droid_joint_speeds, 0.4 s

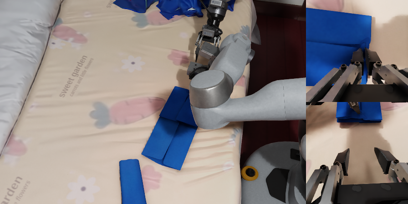R joints 11 28 -78 74 45 16 -56, 442 -239 70, 0 71 -70, 100 0 0, 51. L joints -9 -83 77 -93 -133 -11 -72, 441 -96 38, 42 -6 -90, 3 -100 8, 9. Camera 275 777 1005, 23 -60 -76, -93 -36 0

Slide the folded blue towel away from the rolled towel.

[0.00, 0.00, 0.00, 0.00, 0.00, 0.00, 0.00, 0.49, 0.01, -0.07, 0.01, 0.03, 0.02, 0.00, -0.02, 1.00]
